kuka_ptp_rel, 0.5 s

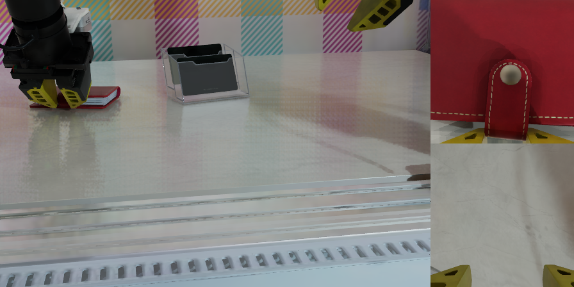R joints 15 65 44 -49 -28 21, 209 -166 130, 18 53 -83, 5 -85 -53, 39. L joints -29 101 47 -4 -10 -13, 353 145 16, 52 -9 -85, -20 -98 -2, 20. Camera -390 60 180, 94 -14 -30, -15 -99 -1

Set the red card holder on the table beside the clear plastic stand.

R: GRIP(40.2)
L: PTP_REL {A1 -0.02, A2 0.10, A3 0.13, A4 -0.14, A5 -0.03, A6 0.08}
L: GRIP(46.2)
